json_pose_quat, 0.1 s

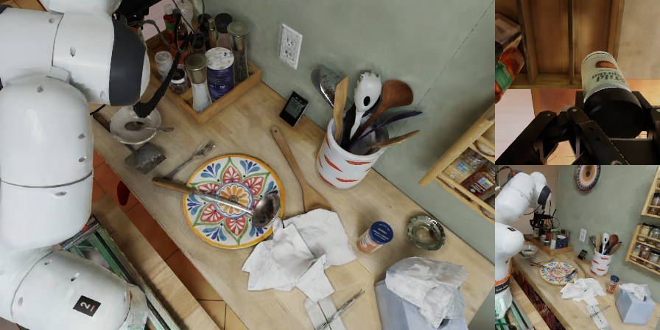R 484 580 149, 0 16 -99, -100 -1 -1, 50. Camera 157 -259 824, 34 35 -87, 73 -69 1
{"arm": {"position": [0.484, 0.580, 0.149], "rotation": [0.060, -0.708, 0.701, 0.056], "gripper": 0.050}}

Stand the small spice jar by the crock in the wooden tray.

{"arm": {"position": [0.492, 0.584, 0.148], "rotation": [0.058, -0.714, 0.695, 0.065], "gripper": 0.010}}
